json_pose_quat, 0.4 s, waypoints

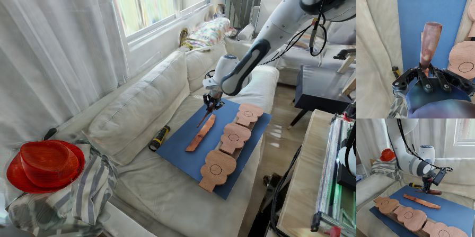R 631 -156 192, 20 9 -98, -98 -2 -20, 28. Camera 261 548 856, 49 -54 -68, -78 -62 -7
{"arm": {"position": [0.631, -0.156, 0.192], "rotation": [0.101, -0.712, 0.694, -0.040], "gripper": 0.028}}

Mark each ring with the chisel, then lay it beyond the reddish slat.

{"arm": {"position": [0.667, -0.095, 0.146], "rotation": [0.202, -0.729, 0.652, 0.039], "gripper": 0.000}}
